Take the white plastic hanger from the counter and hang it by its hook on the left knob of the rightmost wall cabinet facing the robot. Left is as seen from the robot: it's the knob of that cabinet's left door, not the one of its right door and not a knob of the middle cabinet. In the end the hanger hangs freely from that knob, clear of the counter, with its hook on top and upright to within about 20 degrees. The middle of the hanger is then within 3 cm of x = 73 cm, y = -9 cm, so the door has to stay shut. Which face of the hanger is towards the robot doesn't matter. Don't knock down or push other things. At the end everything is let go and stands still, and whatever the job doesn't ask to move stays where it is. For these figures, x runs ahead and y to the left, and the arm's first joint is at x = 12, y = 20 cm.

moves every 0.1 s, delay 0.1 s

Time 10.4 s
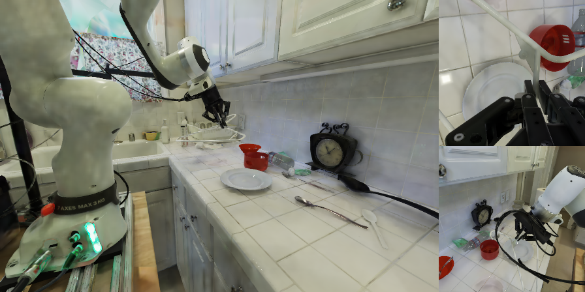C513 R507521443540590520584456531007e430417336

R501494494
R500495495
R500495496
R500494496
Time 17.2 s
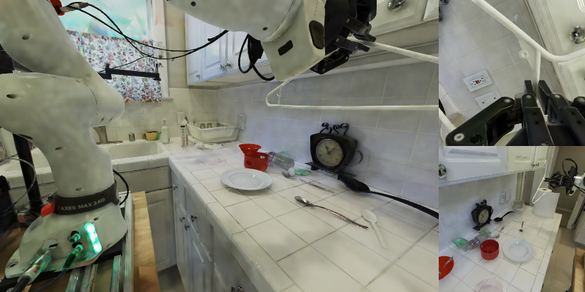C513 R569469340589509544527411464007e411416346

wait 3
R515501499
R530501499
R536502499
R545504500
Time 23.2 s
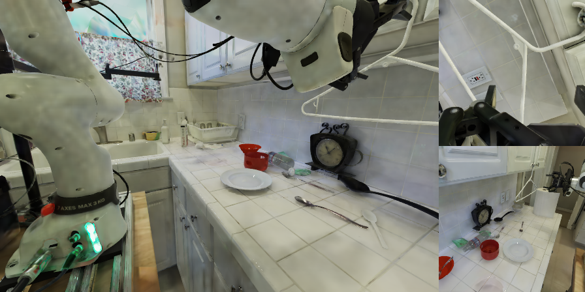C513 R575473337589508545527411464083e420416345

hold
hold
hold
hold
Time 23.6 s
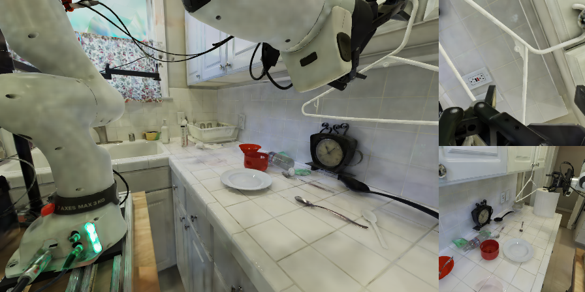C513 R575473337589509545527411464083e419416345

hold
hold
hold
hold
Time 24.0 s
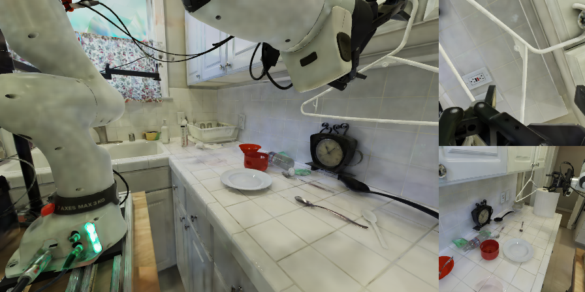C513 R575473337589509545527411464083e419416345

hold
hold
hold
hold
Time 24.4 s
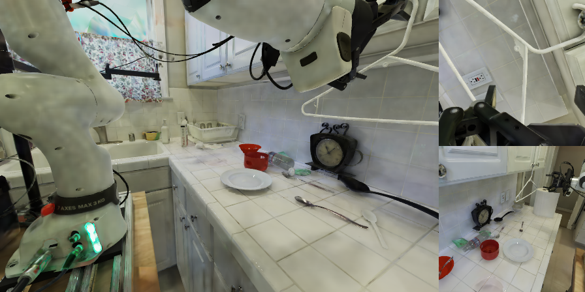C513 R575473337589509545527411464083e419416345

hold
hold
hold
hold
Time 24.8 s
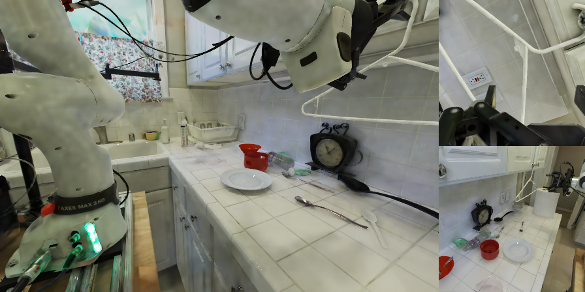C513 R575473337589509545527411464083e419416345

done
